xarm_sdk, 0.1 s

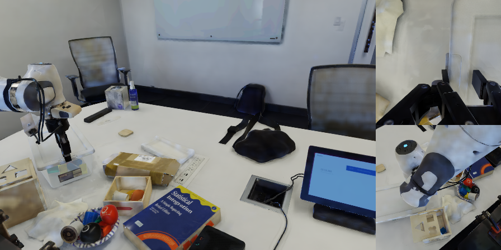R 523 248 127, -2 0 -100, 46 89 -1, 37. Camera 38 -536 631, 79 43 -44, 46 -89 -3
arm.set_servo_cartesian([523.3, 248.1, 126.8, -179.6, -0.9, 152.9])
arm.set_gripper_position(362)

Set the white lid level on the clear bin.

arm.set_servo_cartesian([520.0, 246.3, 129.1, -179.4, -1.2, 152.9])
arm.set_gripper_position(356)
